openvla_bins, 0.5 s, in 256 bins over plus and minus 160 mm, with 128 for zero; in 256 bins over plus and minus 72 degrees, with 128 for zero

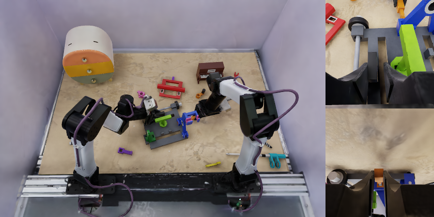R 165 39 1044, -24 54 80, 31 83 -46, 15. L -14 31 1043, 92 -10 37, 28 84 -47, 25. Camera 966, 0 -49 -87

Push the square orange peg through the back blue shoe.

128 128 128 128 128 128 0 128 128 128 128 128 128 69
